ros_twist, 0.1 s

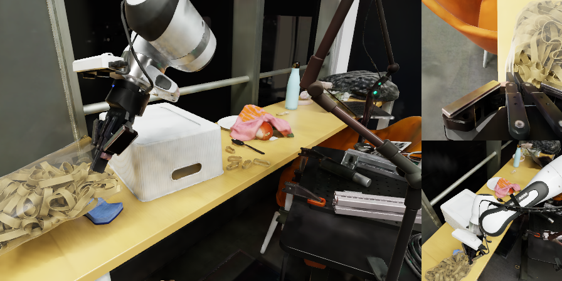R 633 487 193, 8 61 -79, 95 -29 -13, 5. Camera 231 794 430, 44 -82 -38, -88 -47 0

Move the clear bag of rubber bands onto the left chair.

twist: {linear: {x: -0.016, y: 0.181, z: -0.161}, angular: {x: 0.58, y: 0.04, z: -0.17}}
gripper: {position: 0.000}
